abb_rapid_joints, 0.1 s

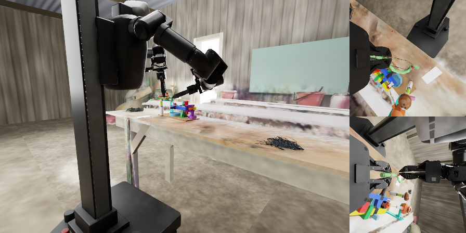R joints -38 -46 51 -88 -33 -5 77, 373 -60 170, -31 87 -38, 94 34 3, 16. L joints -96 25 -98 -103 -32 -62 -59, 338 -1 178, 7 -11 -99, 83 56 0, 3. Camera -577 -840 258, 76 62 -18, 63 -77 0
T_ROB_R: MoveAbsJ [-38.4,-46.4,50.6,-87.9,-33.2,-5.3,77.3], vmax, fine, tool0;
T_ROB_R: g_MoveTo 15.8;
T_ROB_L: MoveAbsJ [-95.8,24.9,-97.5,-103.1,-32.2,-62.0,-59.3], vmax, fine, tool0;
T_ROB_L: g_MoveTo 3.3;

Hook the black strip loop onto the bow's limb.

T_ROB_R: MoveAbsJ [-38.4,-46.4,50.7,-87.9,-33.2,-5.3,77.2], vmax, fine, tool0;
T_ROB_R: g_MoveTo 0.0;
T_ROB_L: MoveAbsJ [-95.8,24.9,-97.5,-103.2,-32.1,-61.8,-59.4], vmax, fine, tool0;
T_ROB_L: g_MoveTo 7.2;
